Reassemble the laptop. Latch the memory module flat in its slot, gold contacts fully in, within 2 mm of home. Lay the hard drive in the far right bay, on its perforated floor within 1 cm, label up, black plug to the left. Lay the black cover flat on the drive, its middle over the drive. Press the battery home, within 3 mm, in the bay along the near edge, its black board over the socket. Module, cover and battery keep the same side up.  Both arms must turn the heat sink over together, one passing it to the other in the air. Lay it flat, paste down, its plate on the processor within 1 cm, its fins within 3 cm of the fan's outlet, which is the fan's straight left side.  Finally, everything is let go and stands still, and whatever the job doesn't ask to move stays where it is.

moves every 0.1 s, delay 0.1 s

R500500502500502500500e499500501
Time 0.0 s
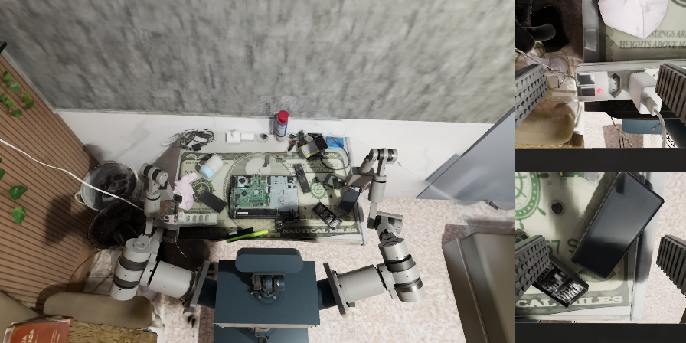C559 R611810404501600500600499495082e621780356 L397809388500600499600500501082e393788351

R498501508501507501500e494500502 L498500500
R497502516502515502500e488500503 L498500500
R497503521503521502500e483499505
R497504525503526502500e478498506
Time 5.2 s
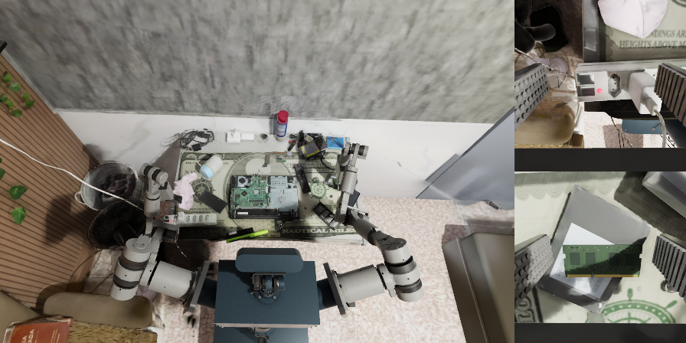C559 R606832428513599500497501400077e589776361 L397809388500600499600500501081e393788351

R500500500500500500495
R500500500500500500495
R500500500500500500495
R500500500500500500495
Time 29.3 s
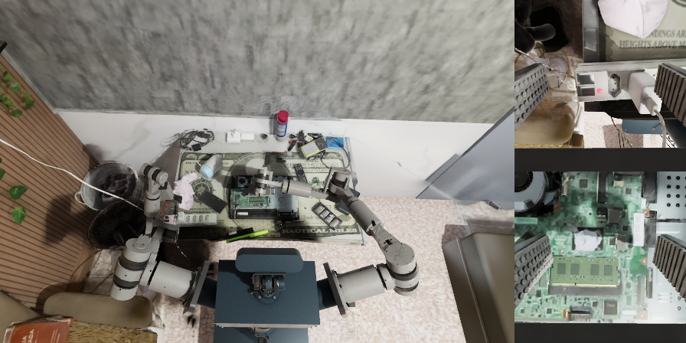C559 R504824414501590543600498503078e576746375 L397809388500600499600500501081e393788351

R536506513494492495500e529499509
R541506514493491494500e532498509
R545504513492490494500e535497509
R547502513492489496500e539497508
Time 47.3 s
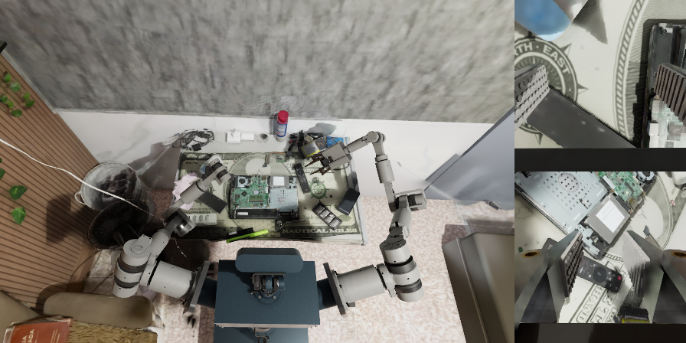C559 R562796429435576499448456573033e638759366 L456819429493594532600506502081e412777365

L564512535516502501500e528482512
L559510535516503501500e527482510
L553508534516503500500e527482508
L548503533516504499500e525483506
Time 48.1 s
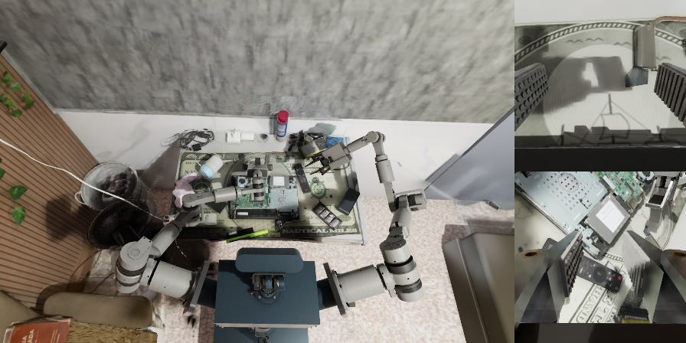C559 R562796429435576499448456573033e638759366 L503825457502570572600501496081e433762371

L524489521510505499500e515489501
L519490517507504499500e511491501
L514492512505503499500e509494500
L508494507504501499500e505497500
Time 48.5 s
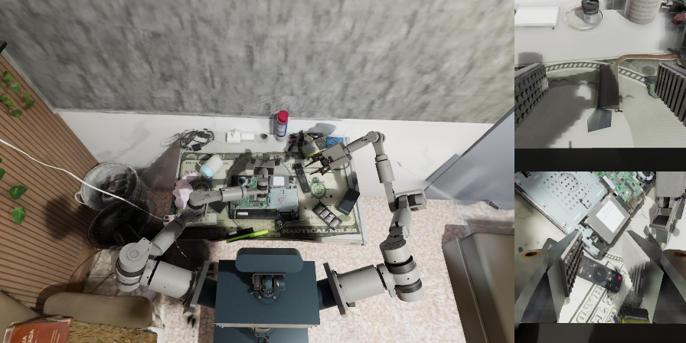C559 R562796429435576499448456573033e638759366 L513821466509560580599500489081e440758371

L502498502e502499500
hold
hold
hold
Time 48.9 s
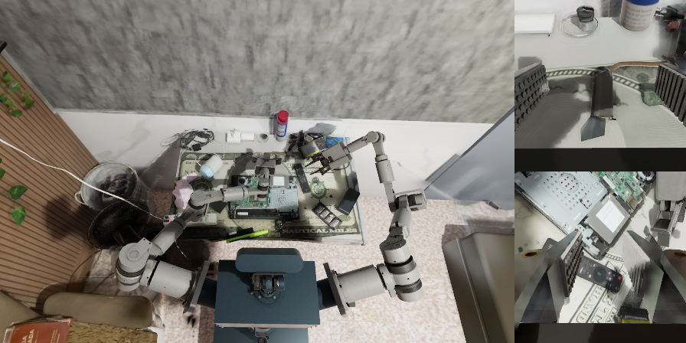C559 R562796429435576499448456573033e638759366 L514820467509558581599499489081e441758371

hold
L501504500499501500485
L501507500499501500485
L500507500500500500488
L501507500
L501505499
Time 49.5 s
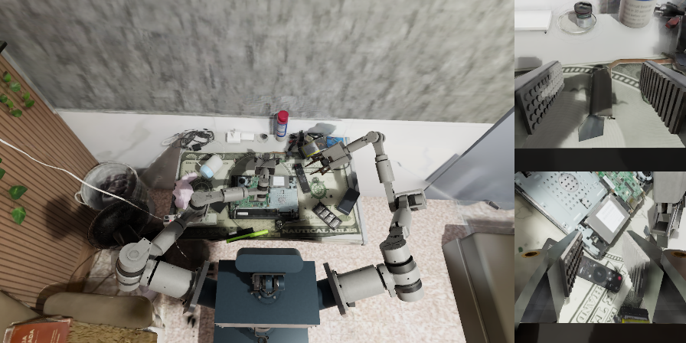C559 R562796429435576499448456573033e638759366 L515822467510558581599499488063e441758370

L500504499500501500489e500494503
L500505500500501500488e500493504
L500503502501500501491
L500504501
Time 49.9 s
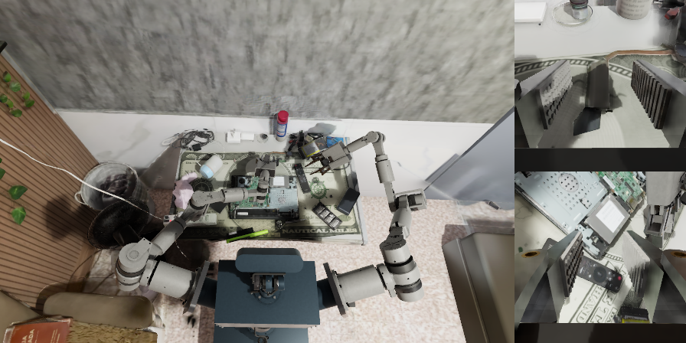C559 R562796429435576499448456573033e638759366 L515824467511558581599499487050e442758370

L501504500
L500504500
L500503500e499495503
L500503500500501500488e499494504
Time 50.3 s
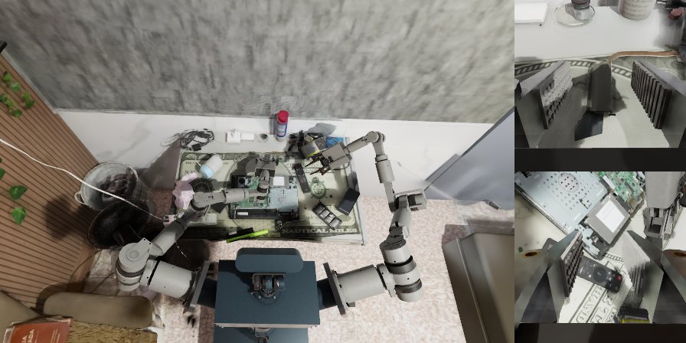C559 R562796429435576499448456573033e638759366 L515827466510558581599499488050e443758370

L501501501500501500488
L499502501500500500491
L500502500
L500502500
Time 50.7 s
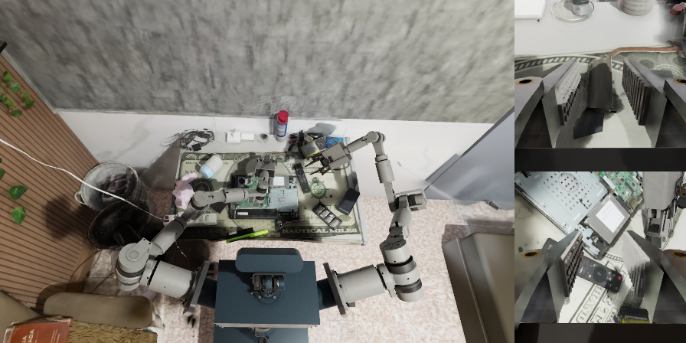C559 R562796429435576499448456573033e638759366 L515827467511558581599499487036e443757370

L501502500
L500503500
L500503500e501494503
L500502500e501493504
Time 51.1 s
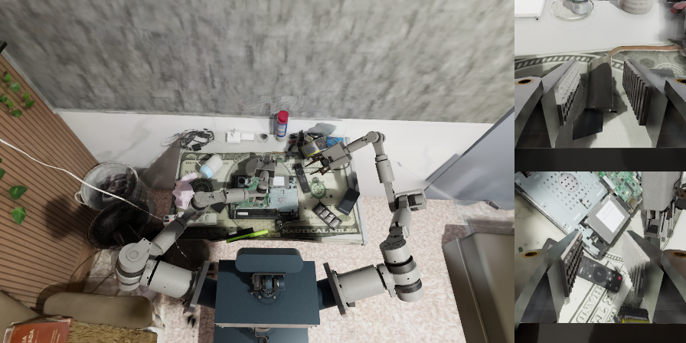C559 R562796429435576499448456573033e638759366 L515828467511558581599499487036e443757370

L501500501
L500502501
L500502500
hold
